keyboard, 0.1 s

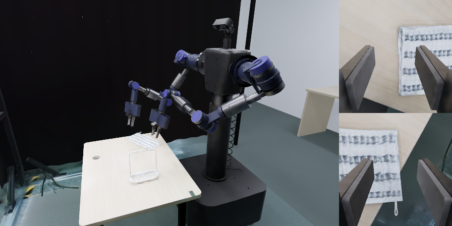R -314 648 1518, -16 97 -17, -74 -1 67, 37. L -104 644 1308, -27 96 -7, -73 -16 67, 36. Camera 763, 0 34 94, 100 0 0

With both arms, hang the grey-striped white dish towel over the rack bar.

R> x1 L> d3 f2 w7
